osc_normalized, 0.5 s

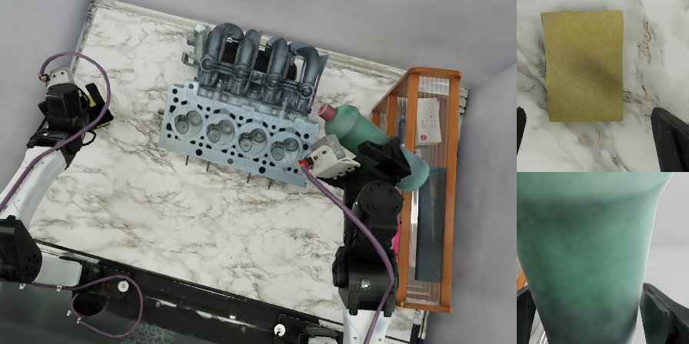R 432 -262 396, 91 10 -40, 40 -46 79, 70. L 418 425 88, 54 42 -73, 60 -80 -1, 87. Camera 249 -94 1072, 13 4 -99, 25 -97 0

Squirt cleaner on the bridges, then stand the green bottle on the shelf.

[0.083, -0.274, 0.340, 0.532, -0.157, -0.084, 0.09, 0.000, 0.000, 0.000, 0.000, 0.000, 0.000, -1.00]
